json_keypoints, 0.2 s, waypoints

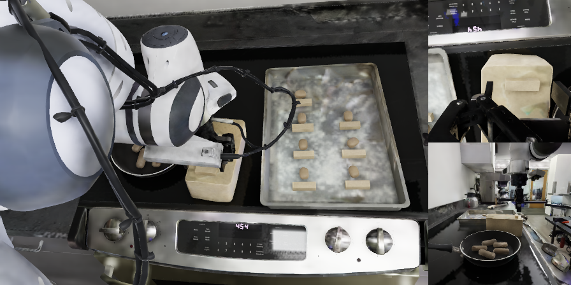R 464 9 121, -3 2 -100, 7 100 1, 73. Camera -4 -208 872, 56 22 -80, 14 -98 -17
{"arm": {"points": [467.2, 7.1, 241.3, 461.1, -37.3, 120.7, 467.1, 55.4, 122.0]}}

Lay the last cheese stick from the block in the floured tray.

{"arm": {"points": [474.1, 11.8, 234.5, 470.0, -35.1, 114.7, 477.8, 57.6, 114.3]}}
